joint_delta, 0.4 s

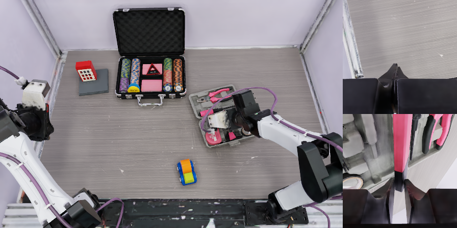R joints 21 86 45 -14 3 -85, 354 -216 73, 55 15 -82, 79 22 57, 14. L joints 40 62 79 -77 30 41, 201 390 275, 66 -10 -75, -16 -99 -1, 0. Camera -156 19 971, 49 2 -87, 0 -100 -2

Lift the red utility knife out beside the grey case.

R501464551392499501486
